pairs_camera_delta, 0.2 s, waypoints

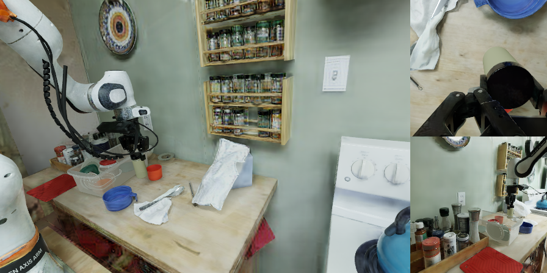R -277 87 882, 12 93 34, -90 -4 43, 50. Camera 502, -9 -94 -34

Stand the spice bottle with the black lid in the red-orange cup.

position x=+13 y=-41 z=+35 rotation rx=-0.5 ry=-0.7 rz=+1.7 grip=-40
